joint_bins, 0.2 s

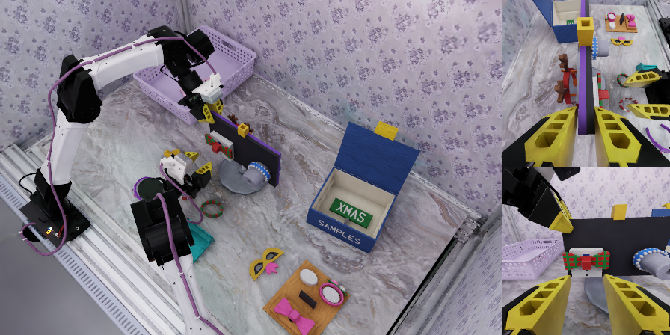R joints 66 132 60 80 63 -6, 334 69 114, 100 4 5, 4 -100 -2, 42. L joints -11 126 121 -75 44 74, 431 113 175, 1 -70 -71, -100 -3 2, 18. Camera -68 -481 1057, 42 38 -82, 67 -74 -1

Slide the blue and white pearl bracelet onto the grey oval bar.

128 129 128 129 128 126 114 128 128 128 128 128 128 49
